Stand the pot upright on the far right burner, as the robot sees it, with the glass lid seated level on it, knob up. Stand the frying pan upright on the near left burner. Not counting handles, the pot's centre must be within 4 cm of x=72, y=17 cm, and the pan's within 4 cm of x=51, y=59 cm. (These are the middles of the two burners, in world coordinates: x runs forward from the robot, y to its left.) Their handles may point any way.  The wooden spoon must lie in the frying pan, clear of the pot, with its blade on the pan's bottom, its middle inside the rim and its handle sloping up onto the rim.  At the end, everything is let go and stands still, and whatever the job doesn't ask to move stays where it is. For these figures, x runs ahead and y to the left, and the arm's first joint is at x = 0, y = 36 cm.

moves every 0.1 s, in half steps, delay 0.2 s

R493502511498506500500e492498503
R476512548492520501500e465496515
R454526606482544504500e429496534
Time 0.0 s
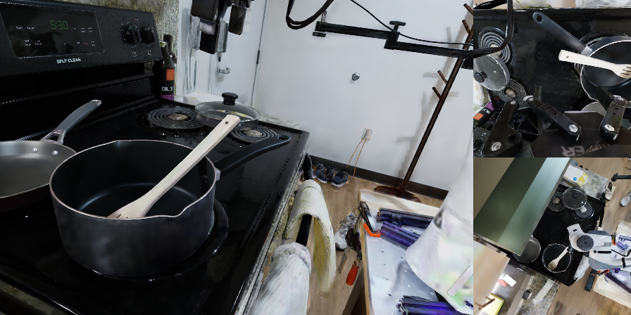C526 R495509358494595529466525410088e619433337

R430544677471570507500e388498560
R418566744465592511500e353506591
R431556691471570507500e377508577
R442574724473580508500e369522599
R465590758473596510500e371536619
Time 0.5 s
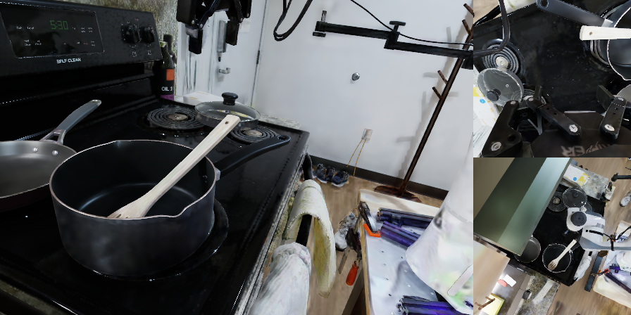C526 R490515384499598520437514424088e608433344

R474564699481576508500e405532594
R501582739483584509500e408546612
R528594753485590507500e419558625
R519570688487568507500e439546597
R539578694490568505500e447554602
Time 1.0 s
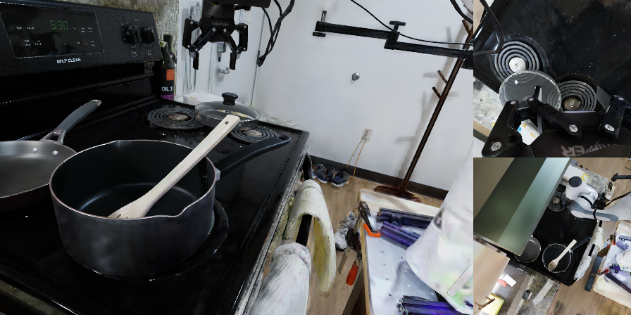C526 R490531428502600506406504465088e589437362

R541572670492562505500e458552591
R534554636495552506500e469544574
R514532588498532504500e480532548
R494510542500518504500
R481494512500510504500
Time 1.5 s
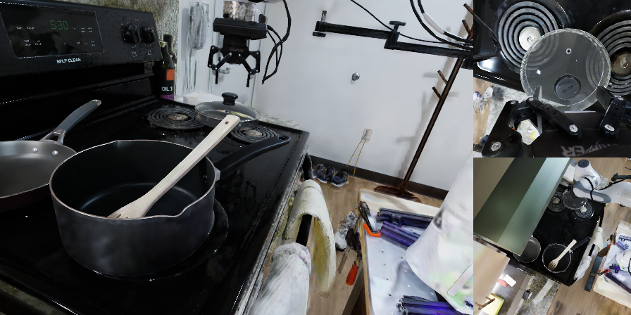C526 R502546462502600500400502503088e582445378

R480488502500506504500
R482488500500504504500
R486492501
R490494501
R494498501
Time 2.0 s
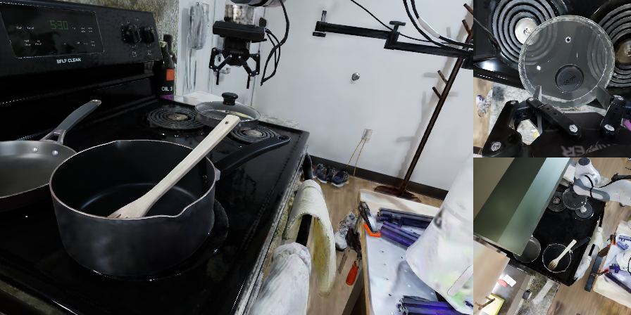C526 R501547465501600500400501508088e580447381

hold
hold
hold
hold
hold
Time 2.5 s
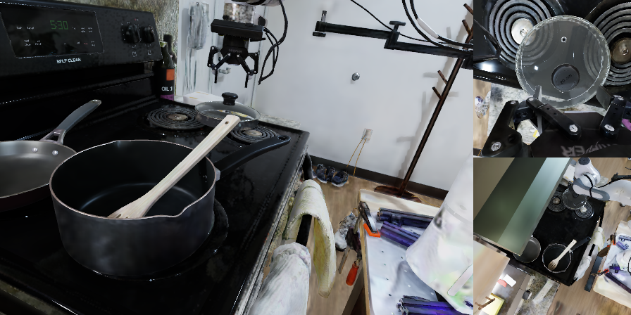C526 R500547465500600500400500509088e580447381

hold
hold
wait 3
R503506486500500500490
R502512474500500500490
R504528474500500500492
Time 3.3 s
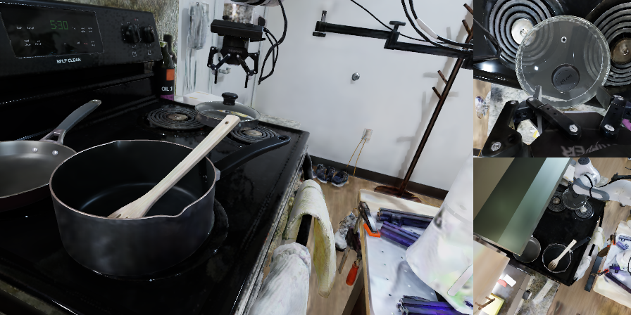C526 R500547465500600500400500509087e580447382

R506538478
R507542487
R505542494
R502532498
R500528500
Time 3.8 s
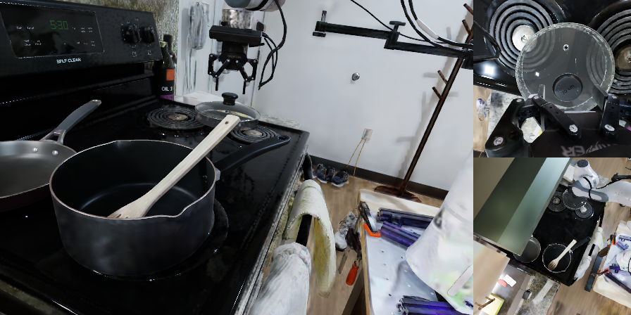C526 R500551462502600498400502509078e579447381

R500524500
R500524500
R500526500
R500524500
R500518500
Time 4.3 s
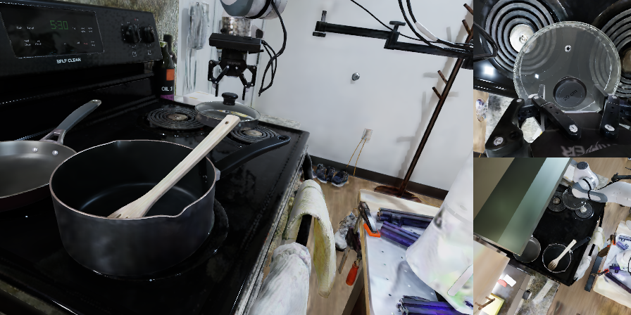C526 R500555462502600498400502509078e579448382

R500512500
R500508500504502504460
R500504500504502504460
R502502498504500502460
R502500496502500502460
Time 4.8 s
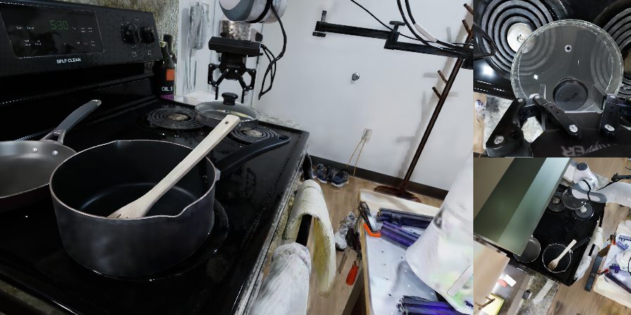C526 R500557462501600499400501509071e578449383

R504496496502500500460
R504494496502500500460
R504494496502500500460
R504494496502500500460
R504494496
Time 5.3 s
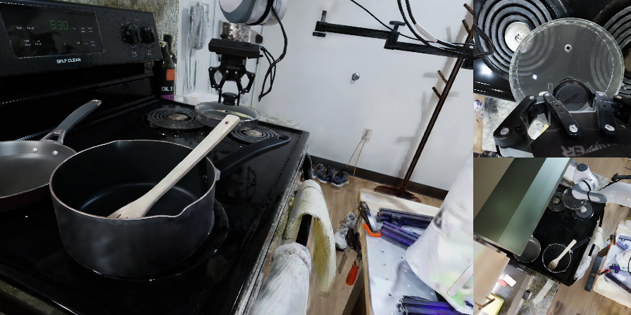C526 R500558462500600499400501509053e578449383

R502494496
R502496498
R500496500
R500496502
R500496504
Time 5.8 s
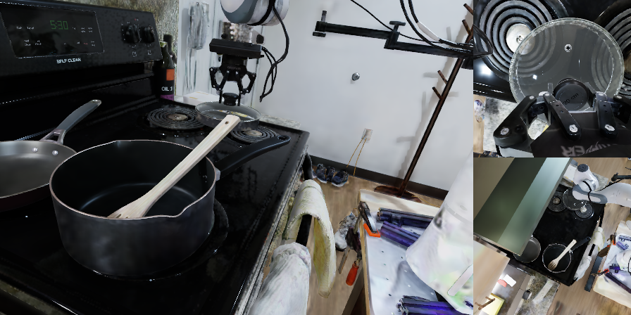C526 R500558461500600500400500510053e579448382

R500496504
R500496504
R500496504
R500496504
R500496504
R500496504
R500496504
R500496502
R498496502
R498496502
hold
R498480502
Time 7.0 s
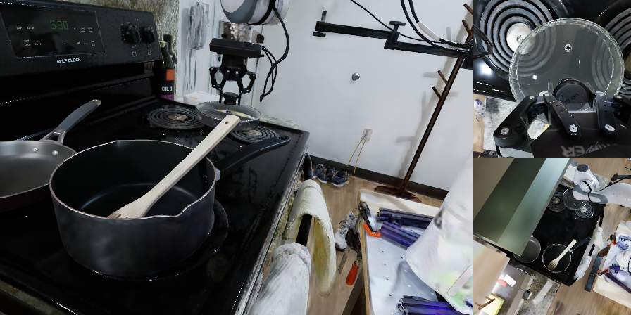C526 R500558462500600500400500509053e579448382

R500464502
R509442493
R520426482
R540440459
R557462443
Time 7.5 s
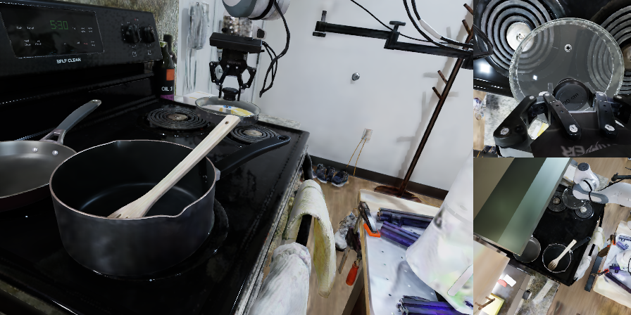C526 R500553462499600501400499509053e580446380

R575488426
R584506417
R586514415
R582516419
R572530430
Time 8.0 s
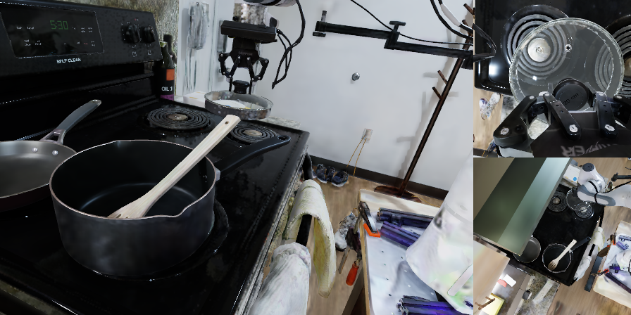C526 R507546455501600500400500509053e587441373

R559540441
R544542456
R529544472
R518540483
R509534491
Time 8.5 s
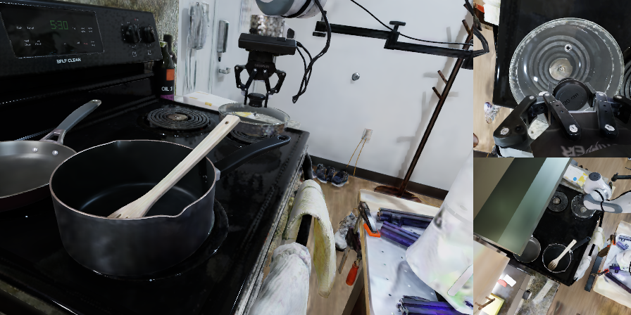C526 R519552443501600500400501509053e594436365

R504530496
R502526498
R500526500
R498526502
R496528504
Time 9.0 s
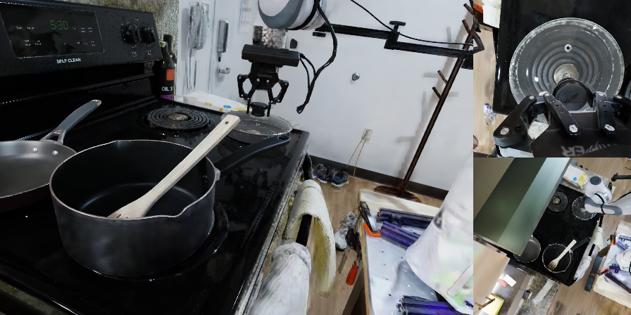C526 R521558441501600500400501509053e595436365

R496526504
R496522504
R496516504
R496512504498500502525
R496510504498500502525
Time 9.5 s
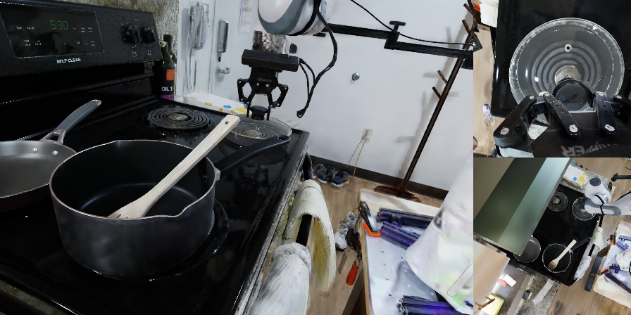C526 R521560441501600501400501509053e594436366

R498508504498500502525
R498508502498500502519
R500508500498500500510
R500508498
R500508498
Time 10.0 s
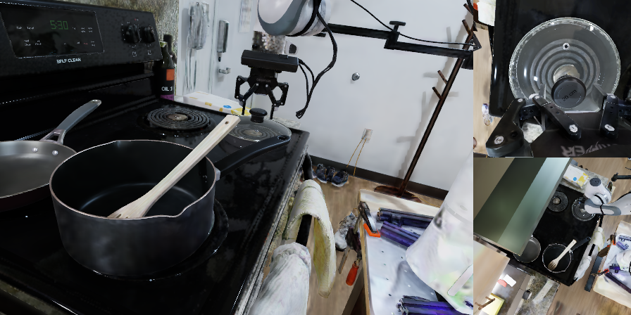C526 R521560441500600501400500509077e594436366

R500508500
R500506500
hold
hold
R496498500
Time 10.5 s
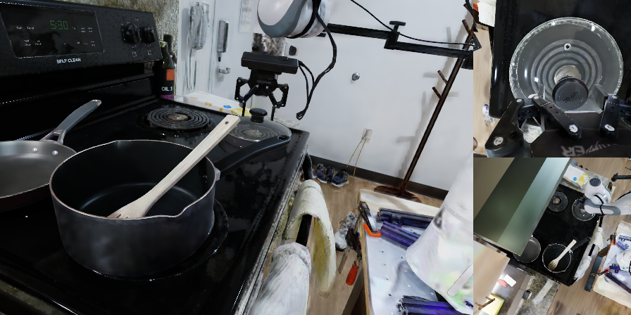C526 R521561441501600501400501510078e593437367

hold
hold
hold
hold
hold
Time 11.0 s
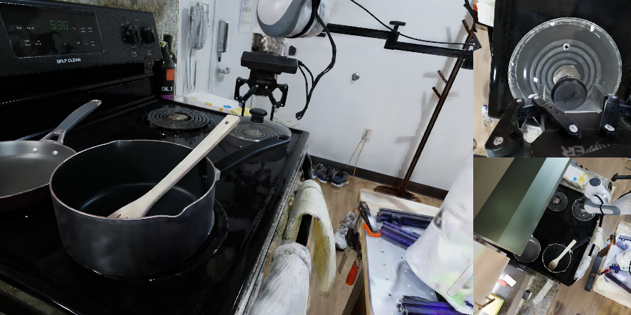C526 R521561441500600500400500509078e593437366

R500482498
R500464498
R498444480
R500426460498498500500
R498426432498498498494
R500432414498498498494
R499444400498498498492
R502454392
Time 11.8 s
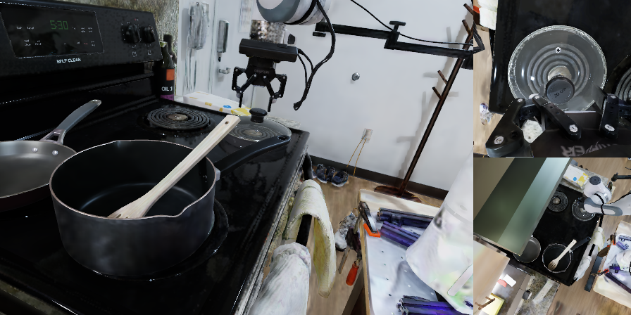C526 R517553438499600501400499507074e596435363

R506460390498500496493
R508462390
R508462392500500496493
R510462392
R510462392500502498494
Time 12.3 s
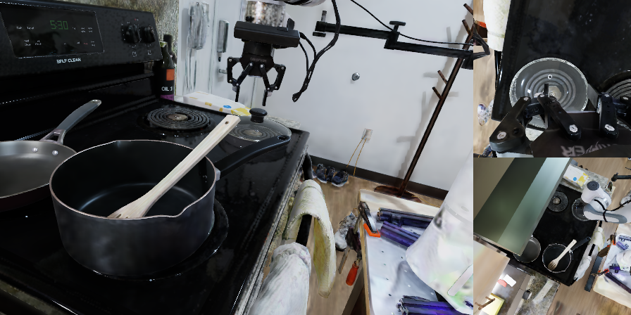C526 R513546422499600500400499503064e601433354

R509462394500502498500
R511462397500502496494
R511462397500502496500
R511464399500502496493
R509464398500502498500
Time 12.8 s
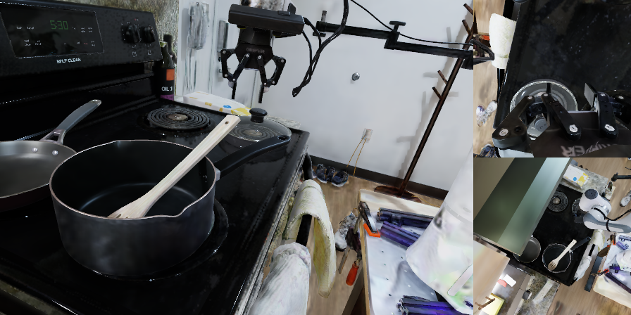C526 R509539405499600500400499500055e607432347

R511466401500502498493
R511468401
R511472401500502496495
R511474401
R509480400
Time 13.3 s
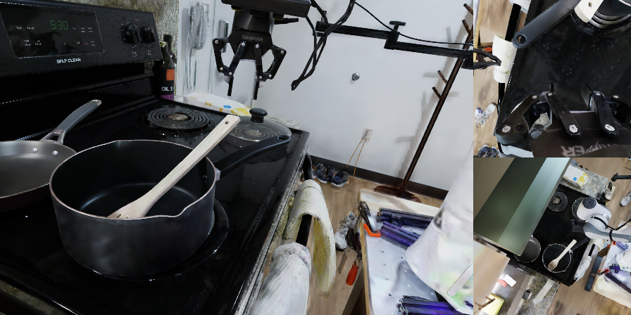C526 R505533388498600500400498497046e612432341

R509484400
R507488402500504496500
R507490402
R507494404500506496500
R507496404502506496500
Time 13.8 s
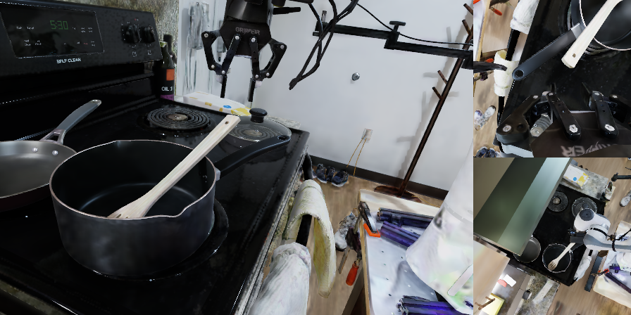C526 R502530370499600499400498495044e615433337

R504498406502506496500
R502498406502506496500
R500504408500506498500
R498508413500506498500
R499508440500508498500
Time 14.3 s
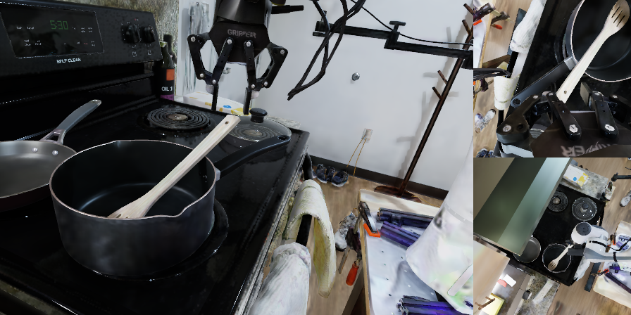C526 R500531352499600500400499495044e616433335

R496514449500508498500
R492518457500508498500
R490522459500506500500
R489522461
R493516469
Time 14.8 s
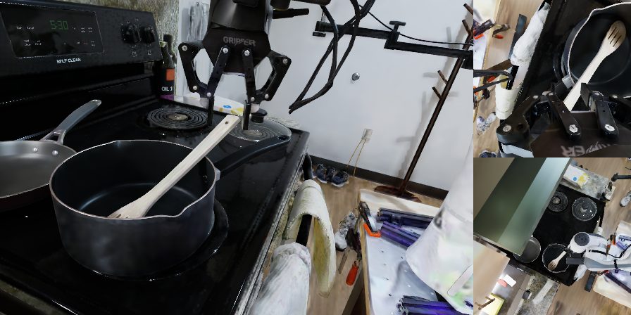C526 R499533341500600500400500495044e615433334

R496514476500506500500
R498512480500506500500
R498512480500506500500
R498514480500506500500
R498514478500506500500
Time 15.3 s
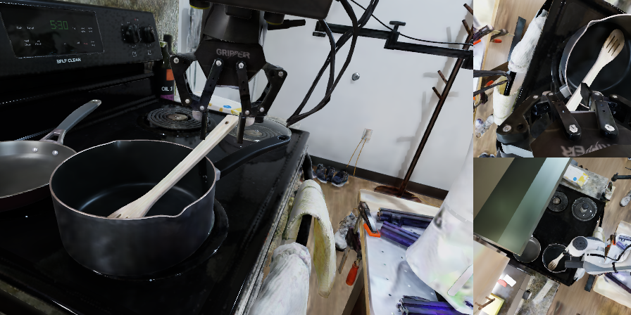C526 R498536336500600500400500495044e613433335

R498514480502506500500
R499510484502506500500
R501506488
R503504494
R502502496
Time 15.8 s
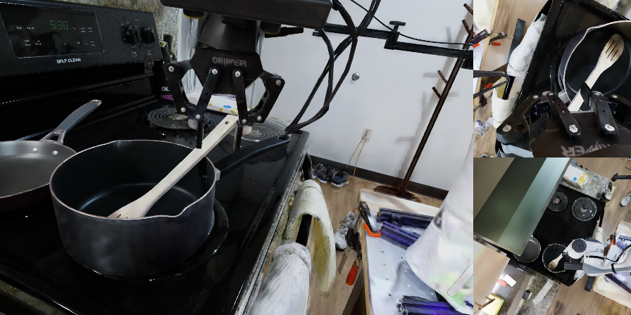C526 R497538333500600499400500496044e612433335

R502502496
hold
hold
R501502506
R501502510
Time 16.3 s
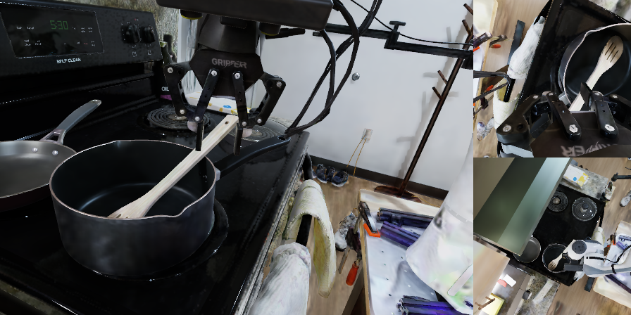C526 R497538332500600499400500498044e612433335

R501502510
R501502506
hold
hold
hold
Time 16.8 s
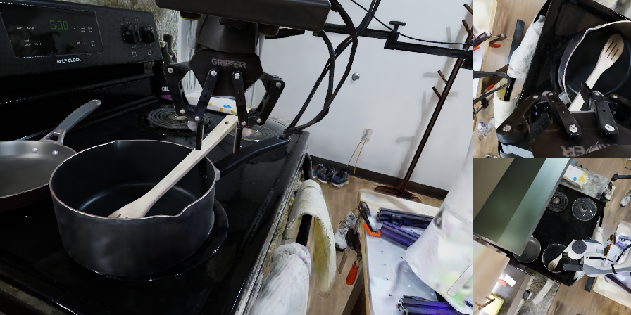C526 R497538333500600500400500498044e611433336

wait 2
R504514500
R504528500500498500500
R506552499
R506564499
R504558496
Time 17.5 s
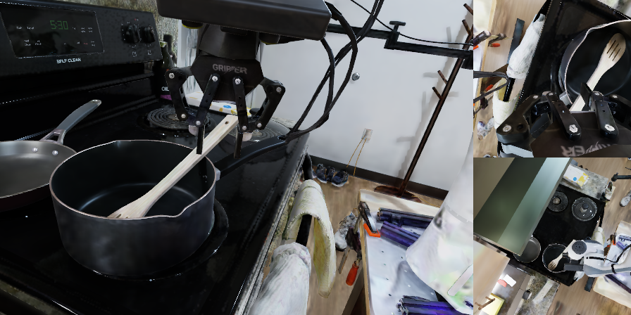C526 R498540333499600500400499498044e611433336

R502552496
R498542496
R498536496
R498532496
R498522496
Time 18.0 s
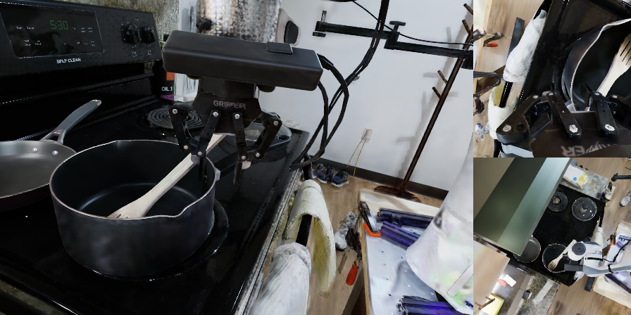C526 R499550333500600500400500497044e607433338

R498518496
R496516496
R498518498
R498520498
R498514498
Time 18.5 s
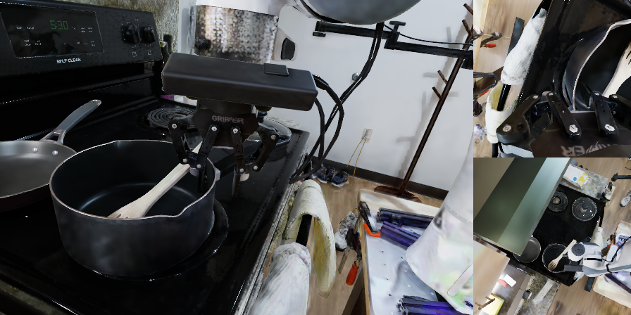C526 R499554333500600500400500497044e605433339

R498508498
R498502498500498500460
R498498500500498500460
R498498500500498500460
R498496500500500500467
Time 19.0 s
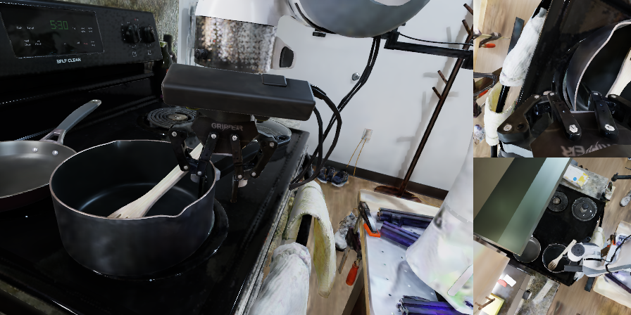C526 R499556333500600500400500497042e603433339

R498496502500500500476
R498496504500500500485
R500496504500500498494
R500496504500500498495
R500496504500500498495
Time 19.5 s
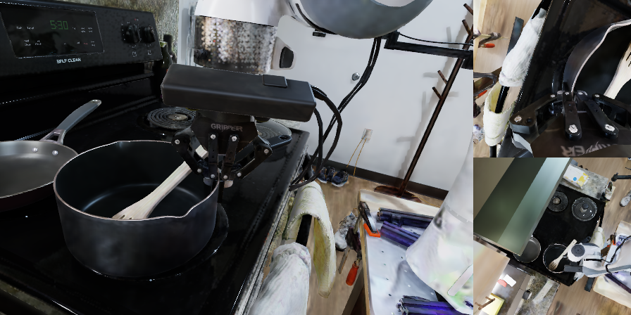C526 R498556332500600500400500496005e603433339

R500496504500500498495
R500496502
hold
hold
hold
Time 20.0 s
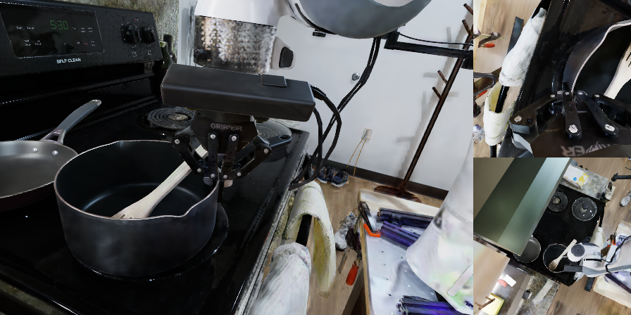C526 R498556332500600500400500497005e603433339

hold
hold
hold
R498480498
R498464498
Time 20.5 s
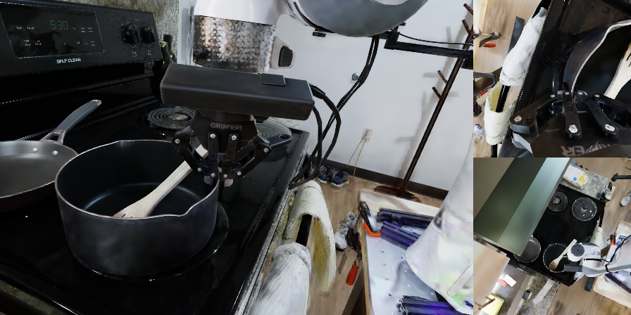C526 R498556333500600500400500497005e603433339

R497438506
R495414514
R489400533499500508495
R488396549499500510495
R488410565497500510495
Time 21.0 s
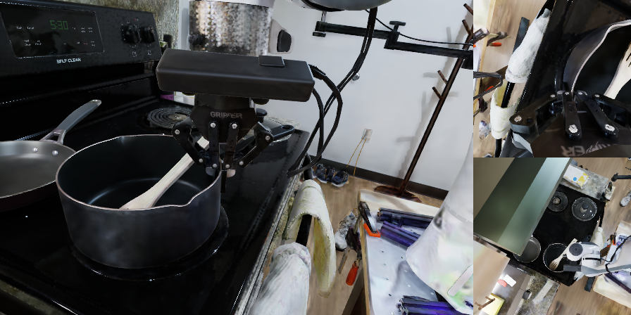C526 R499551334504600501400504496005e604433339

R487426573497500508495
R487440577495500508495
R485448579495500508495
R485452581497500508495
R483452581497498508495
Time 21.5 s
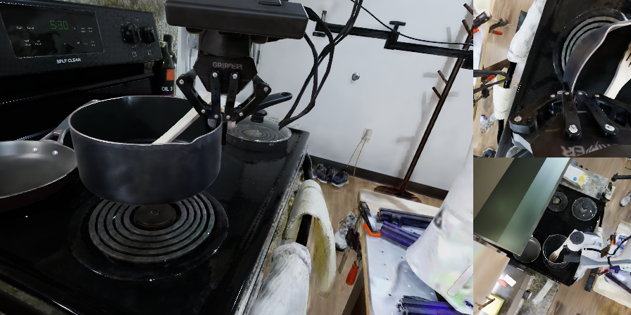C526 R498540348503600501400503497005e608433338

R481454583499498508495
R480456585499498506495
R478460586501498506495
R476464588
R472468590
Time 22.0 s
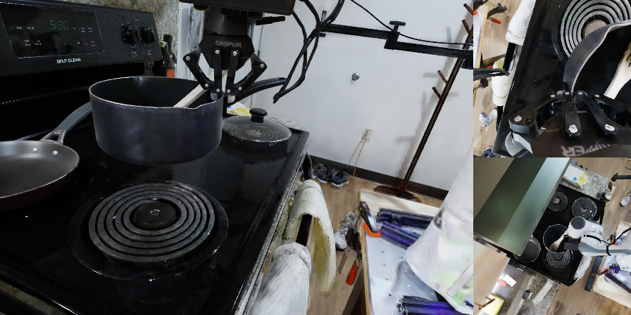C526 R497535364503600500400503498005e608432340

R472470590
R472474590499500506495
R470476592
R470478592
R470480592500500504495
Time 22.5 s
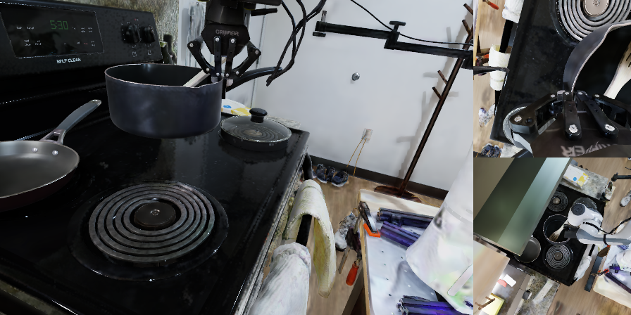C526 R495532380502600500400502498005e604432344

R470482592
R470484592
R468484592499500506495
R468484592
R468484592
